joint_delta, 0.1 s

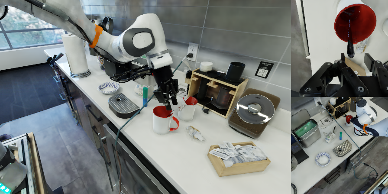R joints -11 16 -8 -103 -24 130 74, 628 -281 166, 8 -40 -91, 98 19 0, 45. Camera 241 -588 511, 53 66 -54, 78 -62 1

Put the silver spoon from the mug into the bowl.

R501501499494497503513501
